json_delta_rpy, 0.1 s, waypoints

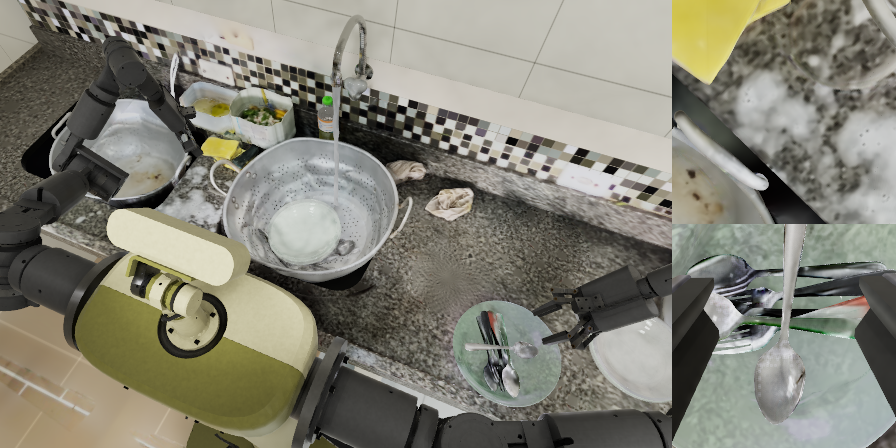R 334 -535 197, -26 49 -83, 88 47 0, 48. L 523 430 153, 19 -15 -97, -72 -70 -3, 78. Camera -111 -251 1088, 49 20 -85, 38 -92 0

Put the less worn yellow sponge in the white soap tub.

{"right": {"position": {"x": -0.7, "y": -0.4, "z": -2.9}, "rotation": {"roll": -0.3, "pitch": -0.3, "yaw": 0.0}, "grip": 0.65}, "left": {"position": {"x": 34.8, "y": 5.9, "z": 22.7}, "rotation": {"roll": -0.5, "pitch": -4.7, "yaw": -13.3}}}
